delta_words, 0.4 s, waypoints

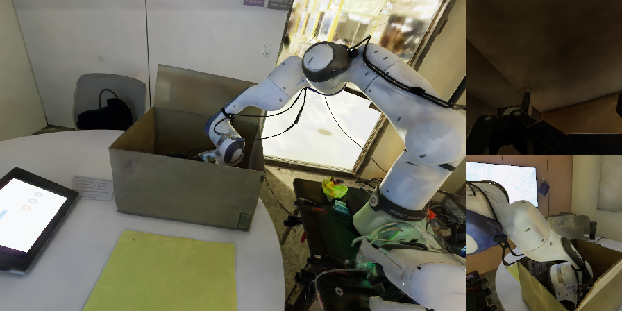R -177 489 597, -79 3 -62, -15 -98 14, 86. Camera 628, 8 52 85, 99 -15 0

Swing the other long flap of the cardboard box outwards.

R right 8 up 8 away 27 tipaway 5 ccw 1 tipleft 6 close 1
